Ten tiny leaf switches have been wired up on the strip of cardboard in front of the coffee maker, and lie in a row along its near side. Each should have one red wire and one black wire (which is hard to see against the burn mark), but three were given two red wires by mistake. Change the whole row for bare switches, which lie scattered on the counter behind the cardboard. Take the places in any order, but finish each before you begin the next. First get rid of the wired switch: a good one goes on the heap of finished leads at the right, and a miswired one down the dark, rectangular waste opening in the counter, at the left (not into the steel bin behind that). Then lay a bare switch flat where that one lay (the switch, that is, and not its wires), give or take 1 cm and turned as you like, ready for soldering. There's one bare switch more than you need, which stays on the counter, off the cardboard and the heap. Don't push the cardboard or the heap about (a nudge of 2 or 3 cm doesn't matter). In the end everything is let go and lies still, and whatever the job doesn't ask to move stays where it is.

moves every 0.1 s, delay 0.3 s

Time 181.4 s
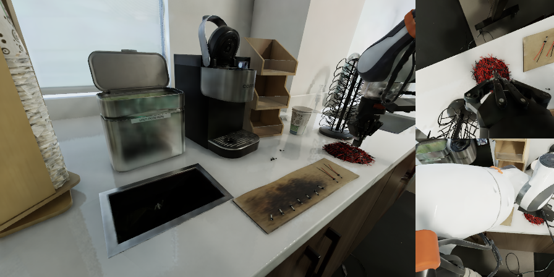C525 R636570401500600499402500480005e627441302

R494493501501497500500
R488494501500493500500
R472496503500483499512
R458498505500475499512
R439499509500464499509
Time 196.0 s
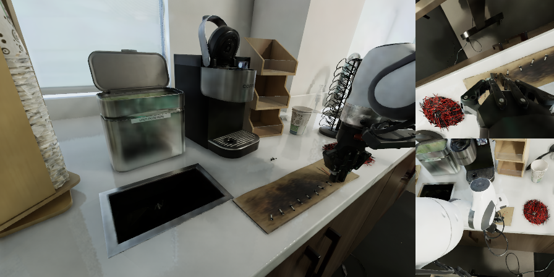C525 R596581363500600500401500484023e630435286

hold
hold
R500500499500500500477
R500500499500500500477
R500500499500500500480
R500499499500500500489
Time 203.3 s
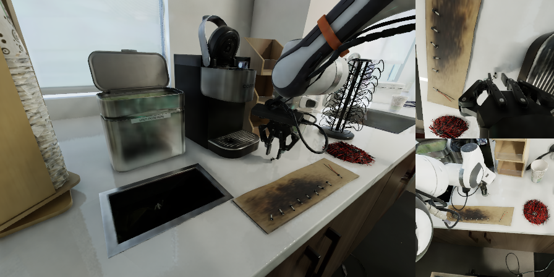C525 R558579391500600500426500567035e602448302

R497504499
R498507499
R500507500
R500507500
R500506500
R500504500
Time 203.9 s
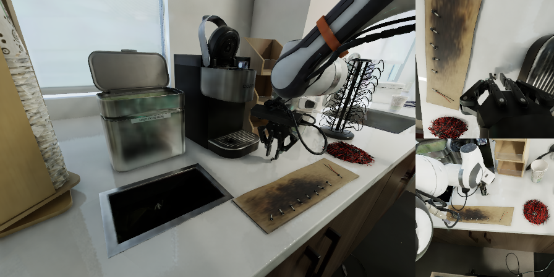C525 R557580390500600500426500567028e602448302

R500503500
hold
hold
hold
hold
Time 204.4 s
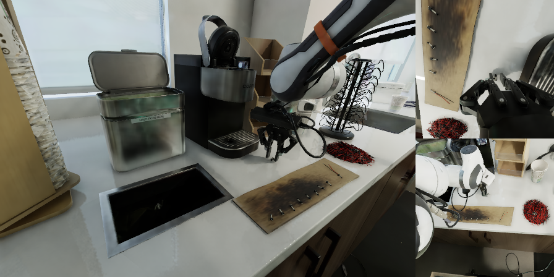C525 R558581390500600500426500567028e601449302

R499500500500500500472
R500500500500500500472
R500500500500499500475
R500500500500499500484
R500500500500499500493
R500500500500500500495
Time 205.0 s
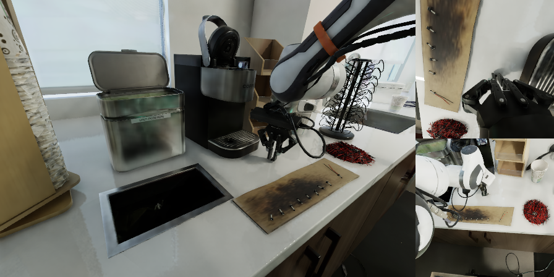C525 R558581390500600500426500567006e601449302

R500500500500500500495
R500500500500500500495
R500495500
R500491500
R502481499500498500495
R504471497
R516471488499491499495
R528473478499485499495
R547480463498476498495
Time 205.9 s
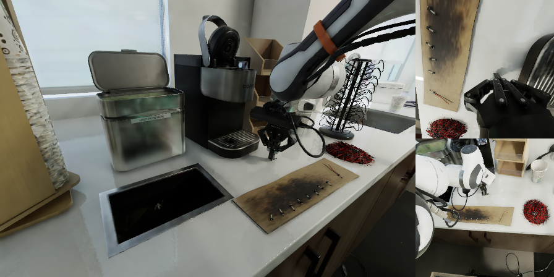C525 R557580391499600501425499567004e602448302

R561486450498469498495
R573489440498462499495
R578490435499458501495
R575492436500459502495
R568494438500462502495
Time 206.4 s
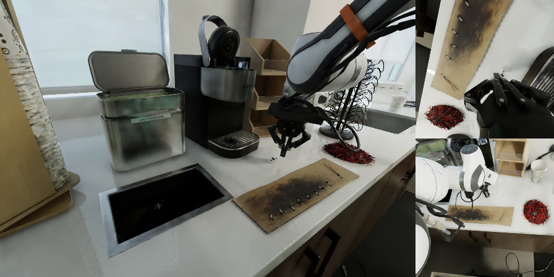C525 R570575383502600500409502542004e612442296

R552499448500469503495
R539504457501476503495
R524507471501484502495
R514509481501490501495
R507506489501495501495
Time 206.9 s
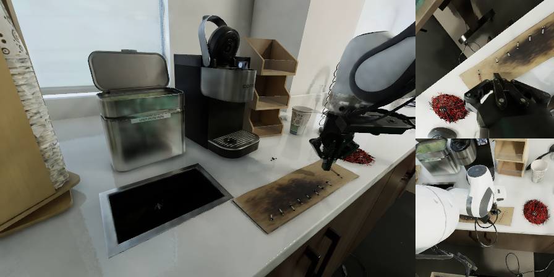C525 R593576366501600499400501499004e629435287

R505504494501497500495
R504503496
R504503497
R504502497
R504502498
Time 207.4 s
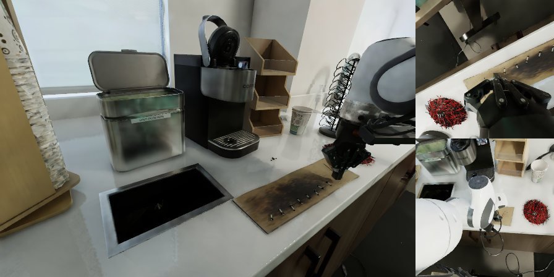C525 R595579362500600499400500491004e632434285

R504502498
R504502498
R504502498
R504501498
R503501499
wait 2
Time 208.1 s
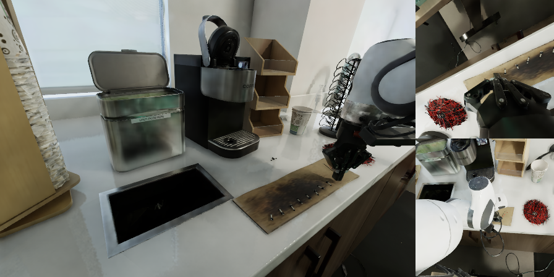C525 R596579362500600499400500491004e632434285

R498499499
R498499499
hold
hold
hold
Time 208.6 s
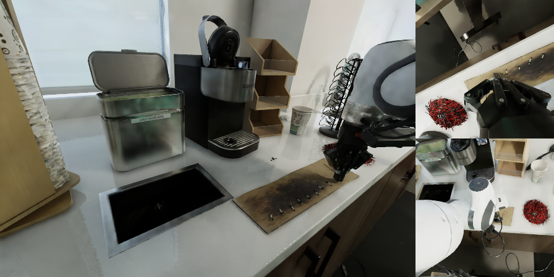C525 R596579362501600500400501490004e632434285

hold
R500498500500501501518
R500498500500501501518
R500494500500501501517
R499490499500501500509
R499488499
